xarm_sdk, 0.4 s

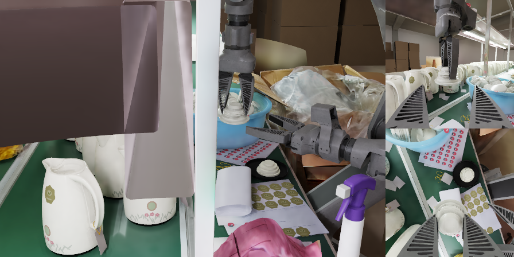R 392 -43 252, 0 0 -100, -94 34 0, 57. L 325 13 227, 74 -68 0, -68 -74 0, 107. Camera 577 1222 714, -5 -92 -38, -100 5 0
right.set_servo_cartesian([392.4, -43.2, 251.9, -179.8, 0.2, -110.1])
right.set_gripper_position(402)
left.set_servo_cartesian([325.3, 13.3, 227.1, 20.4, -89.8, 117.0])
left.set_gripper_position(759)

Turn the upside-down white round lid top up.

right.set_servo_cartesian([392.4, -43.1, 252.0, -179.8, 0.2, -110.2])
right.set_gripper_position(215)
left.set_servo_cartesian([362.6, -17.3, 226.4, -32.1, -89.9, 169.7])
left.set_gripper_position(766)
